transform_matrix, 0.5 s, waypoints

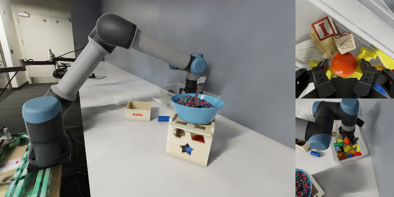R 742 23 50, -2 1 -100, 69 -73 -2, 65. Camera 124 -618 355, 43 85 -32, 90 -44 5
matrix: 0.726 0.687 -0.015 0.742 0.688 -0.726 0.008 0.023 -0.006 -0.016 -1.000 0.050; gripper: 0.065

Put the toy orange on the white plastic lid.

matrix: 0.726 0.687 -0.016 0.742 0.687 -0.726 0.008 0.023 -0.006 -0.017 -1.000 0.049; gripper: 0.006
